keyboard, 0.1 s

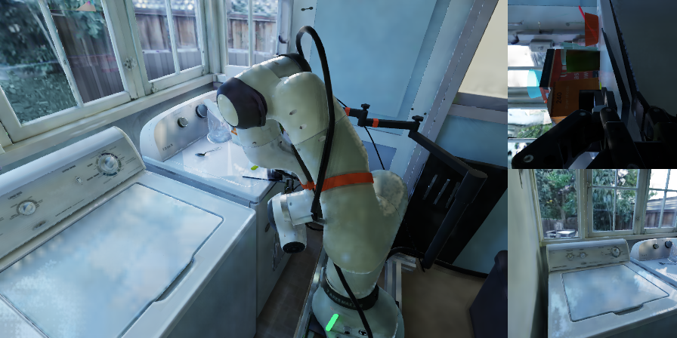R 139 642 871, 5 1 100, -1 100 -1, 22. Camera 647, 0 55 83, 100 0 0

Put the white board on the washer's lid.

> w3
